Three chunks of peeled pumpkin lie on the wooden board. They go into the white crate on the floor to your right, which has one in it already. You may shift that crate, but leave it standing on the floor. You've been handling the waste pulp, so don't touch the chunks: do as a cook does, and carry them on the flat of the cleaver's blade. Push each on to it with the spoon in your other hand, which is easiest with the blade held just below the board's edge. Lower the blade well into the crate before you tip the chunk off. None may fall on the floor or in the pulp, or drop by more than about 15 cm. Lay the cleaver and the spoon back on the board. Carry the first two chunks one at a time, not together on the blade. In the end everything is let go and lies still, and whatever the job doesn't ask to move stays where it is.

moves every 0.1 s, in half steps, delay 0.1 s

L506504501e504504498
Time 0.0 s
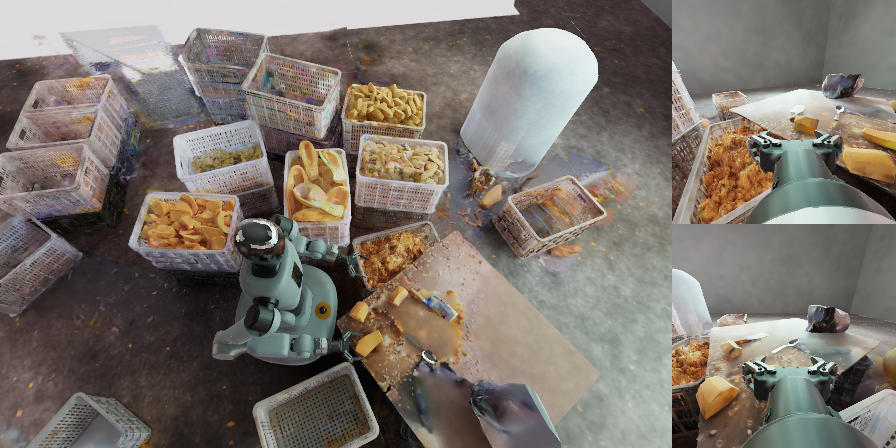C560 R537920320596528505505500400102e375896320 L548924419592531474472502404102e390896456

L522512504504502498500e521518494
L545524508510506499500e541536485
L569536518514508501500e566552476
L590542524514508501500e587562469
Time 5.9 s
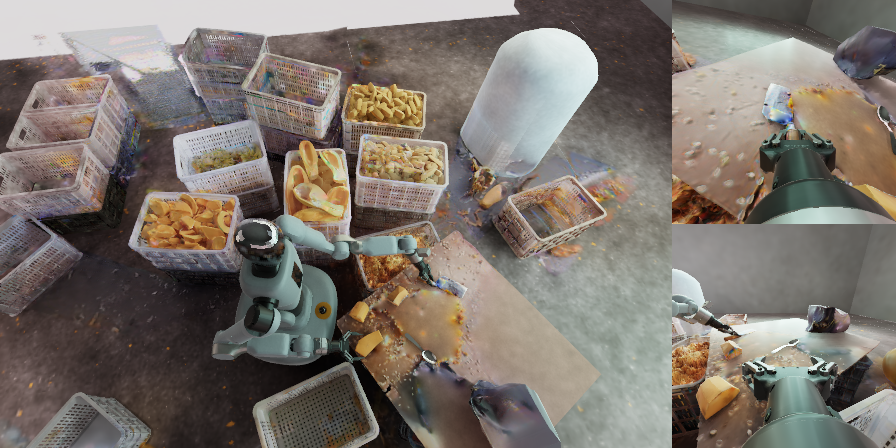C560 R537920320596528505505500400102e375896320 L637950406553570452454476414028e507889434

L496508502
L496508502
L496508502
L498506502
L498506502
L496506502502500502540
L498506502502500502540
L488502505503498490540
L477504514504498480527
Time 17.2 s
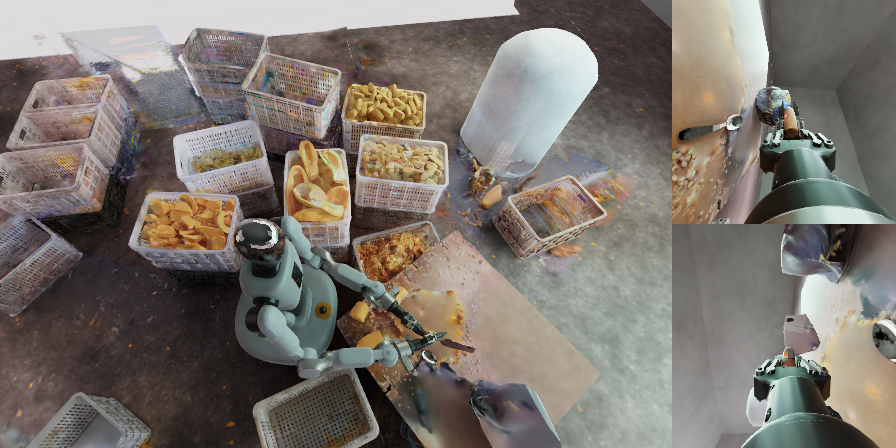C560 R631906330594507533495600492029e469901301 L605904328570496429503400509041e475912430

R531492444 L500504500
R529492446
R517492465 Le520490530
R508492481 L500504502e520490530
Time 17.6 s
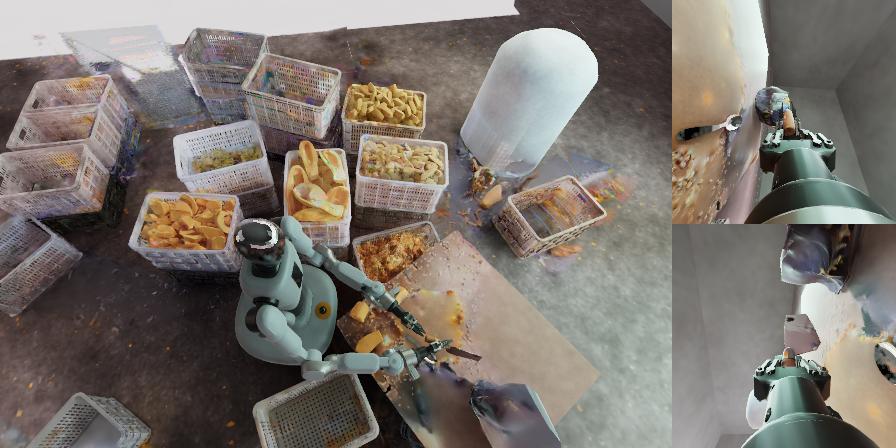C560 R636906321594507533495600492029e474898299 L605904328570496429503400509041e477911434

R503494494 L500506502
R503494494
R502492496
R500494496
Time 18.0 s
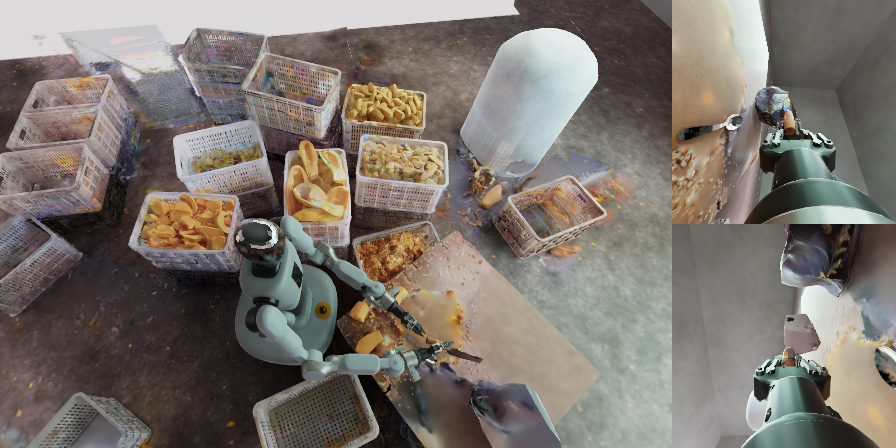C560 R636905320594507533495600492029e475897299 L604904328570496429503400508041e479910437

R500496496
hold
hold
hold
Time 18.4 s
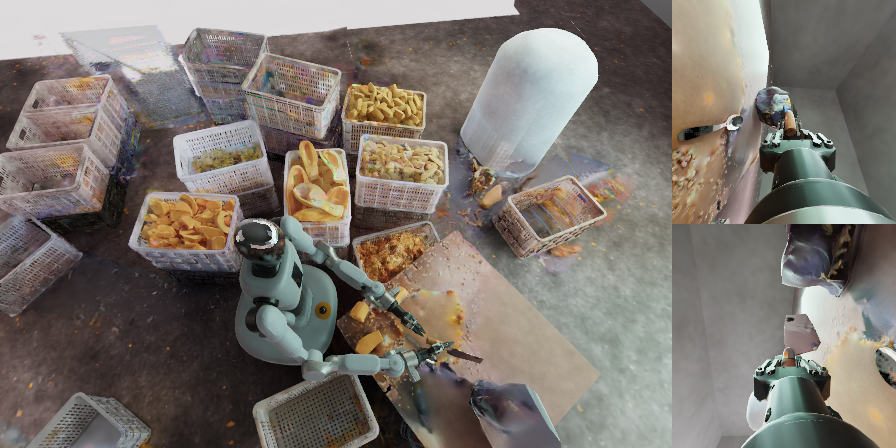C560 R636905320594507533496600492029e474897298 L605904329570496429503400508041e479910437

R496500498e496502500
R487506493498502496490e486510501
R469514481497504494490e467522505
R452526472495506492490e447534509
R433528460493510489490e429542512
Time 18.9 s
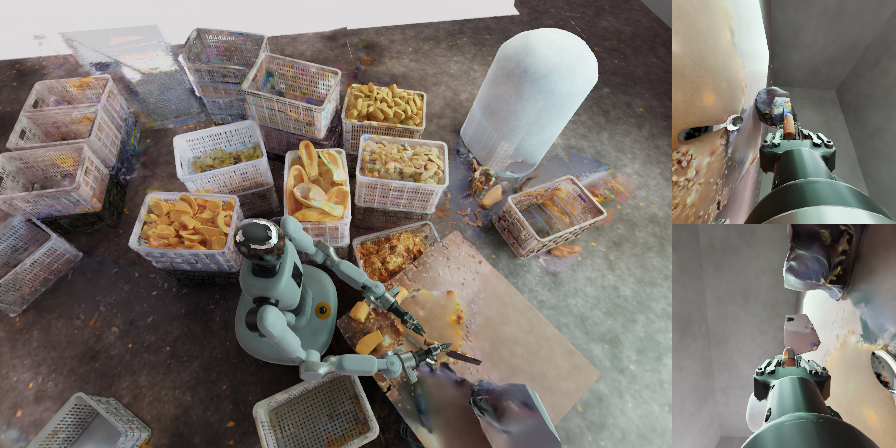C560 R633905317595503531500600490029e470900299 L605904329570496429503400508041e479909438

R416530449491512487490e410546514
R397530437487514485490e392548517
R378528421481516484490e378544522
R357526413475518486490e361538524
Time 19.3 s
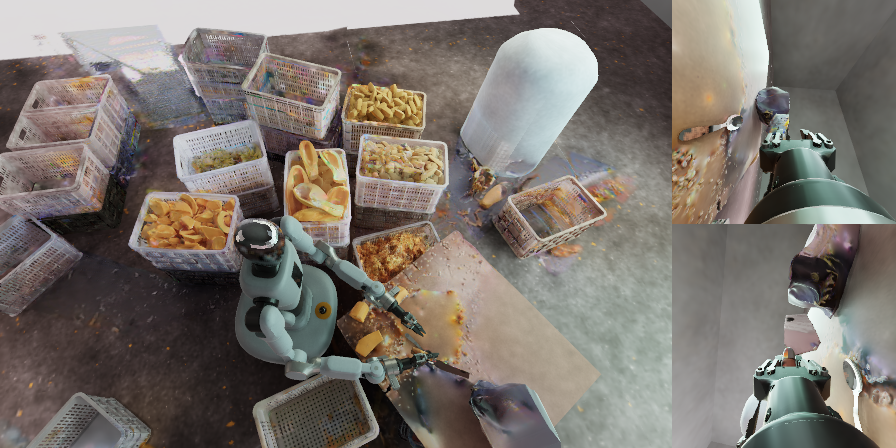C560 R616909306597495523509598480029e452908301 L605904329570496429503400508041e479909438

R339520408471520485490e349526523
R325512411463518487490e341514525
R314506418455514492490e337498526
R308496425450512496490e335482526
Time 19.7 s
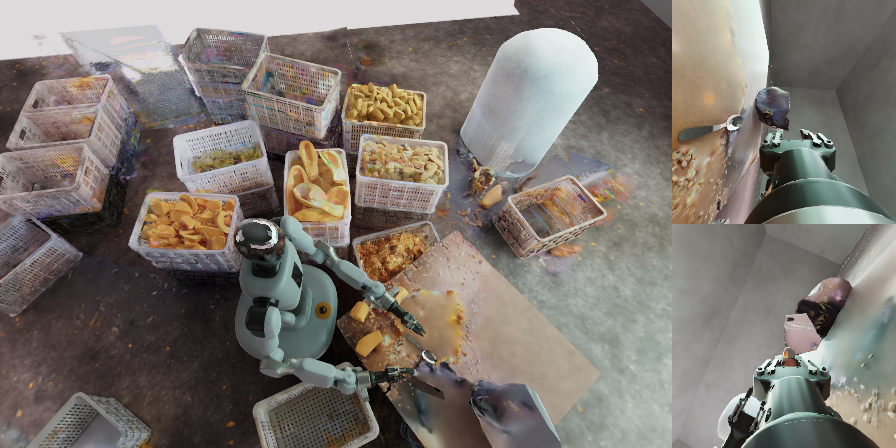C560 R584910289598489514516588455029e424912306 L605904329570496429503400508041e479909438

R306490443444508497490e335466526
R310486464440504503490e341450527
R321486481437498511490e349438525
R334484498437492515490e362426522
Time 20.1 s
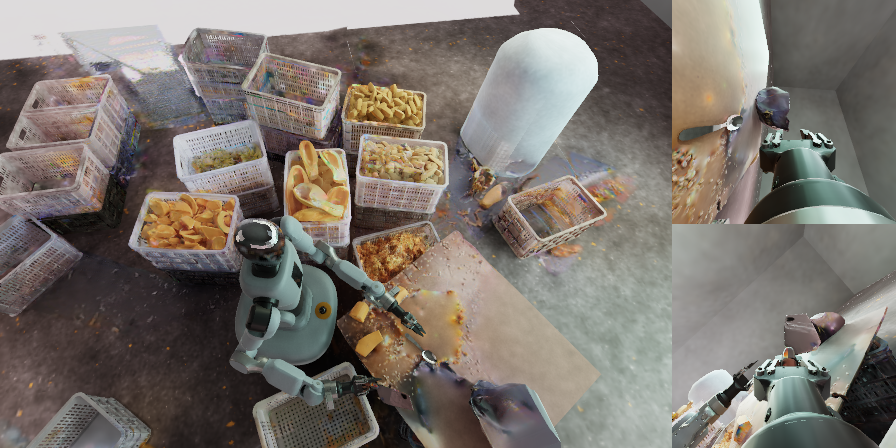C560 R548907280599493515516561423029e393905310 L605904329570496429503400508041e479909438

R347488511438488517490e374418519
R362496522442486521490e388414518
R375502527446484523490e404412518
R393502529452482524490e421418513
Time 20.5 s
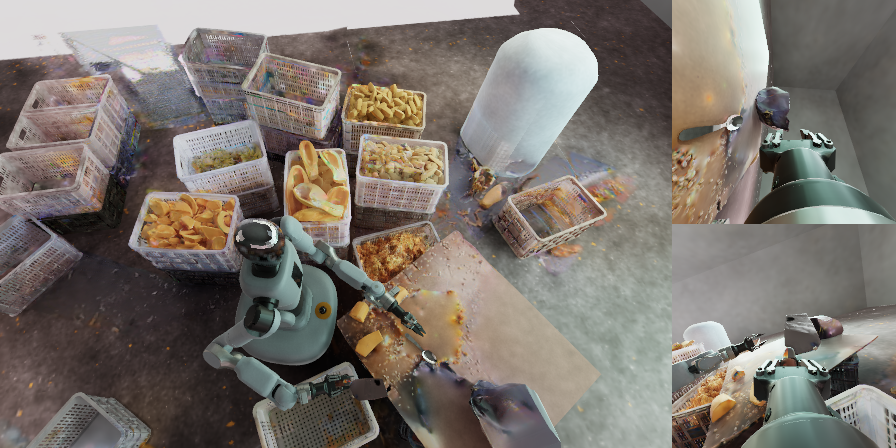C560 R519905283596514524520525405029e370890314 L605904329570496429503400508041e479909438

R410506524460482523490e437426511
R428508520468486519490e451438508
R447508513477490516490e465452507
R467506509487494509490e480470504
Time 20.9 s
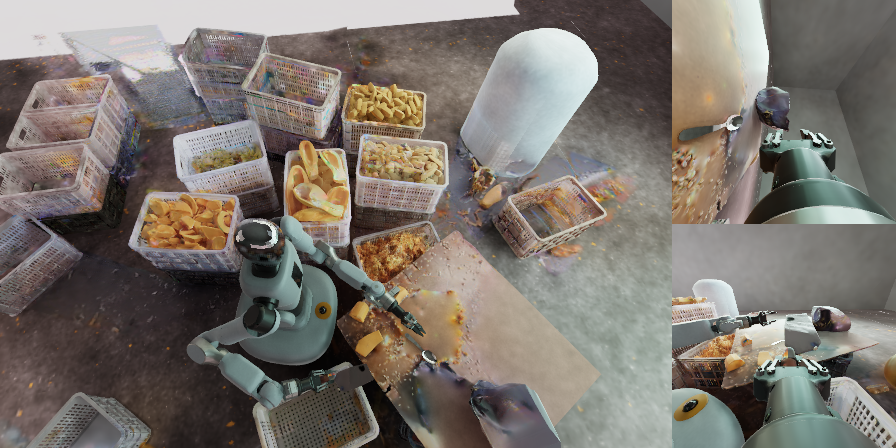C560 R502906288590534529530503405029e359878316 L605904329570496429503400508041e479909438

R484504501494498503490e490486503
R494504497
R498502498
R498502498
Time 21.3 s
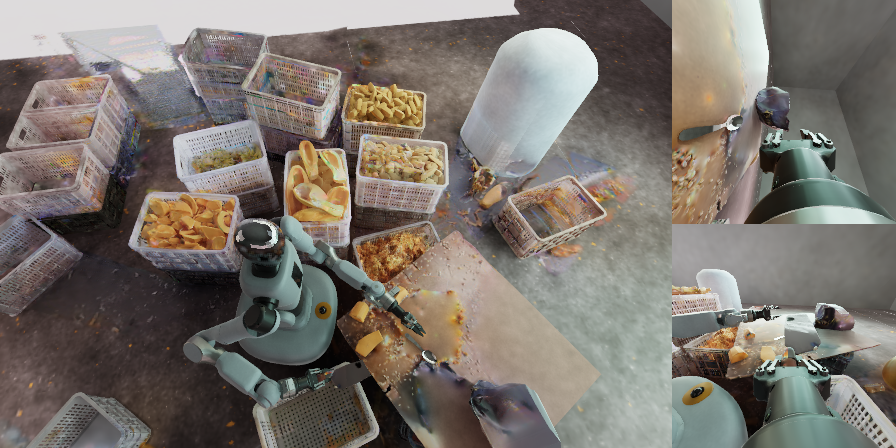C560 R500906289588537529532500405029e357874316 L605904329570496429503400508041e479909438

R498504496
R498504496
R498504496
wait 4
R483516517497496506490 L503504494508508495500
R467534535495494512490 L505508490515516489500
R453544552495490516490 L515512489523526484500
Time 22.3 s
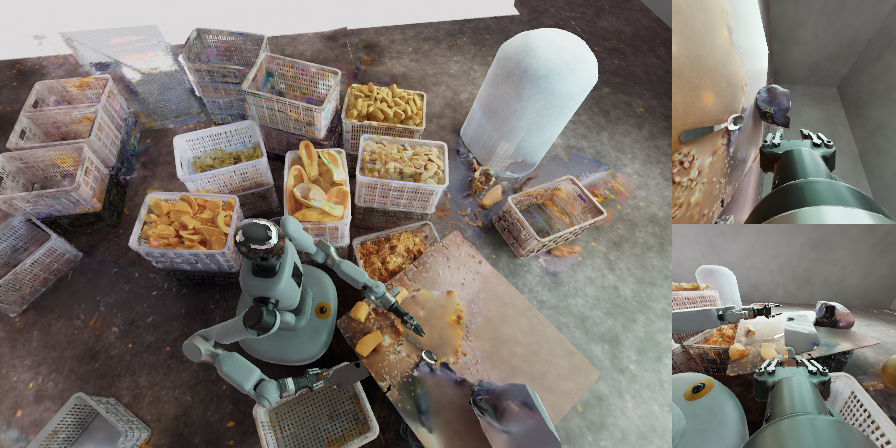C560 R497909291587540529533499405029e355872317 L604905328567497426501400505041e482908439

R451548558495488516490e468434499 L517518483530532480500e589440538
R449550558494488518490e469428491 L523518486534532477500e598426532
R445554561494486520490 L519524484536536475500
R447552562492486517490 L520524482534536477500
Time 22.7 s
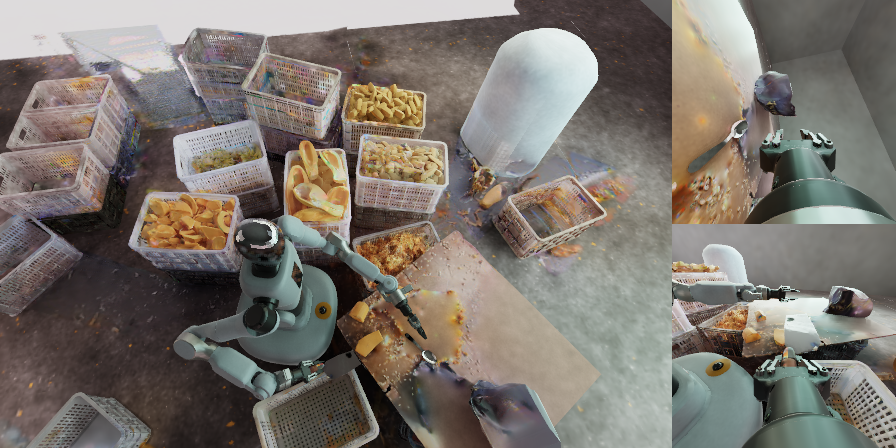C560 R487919301579552533540498408029e350861318 L606908324548505412485402486041e498896444

R449550560493488515490 L525524486534534477500
R449548560495490516490e483436485 L519524484536534477500e585400471
R449548560494490518490e486434473 L517524485538532477500e580394461
R444552565494486520490 L510534501544526478500
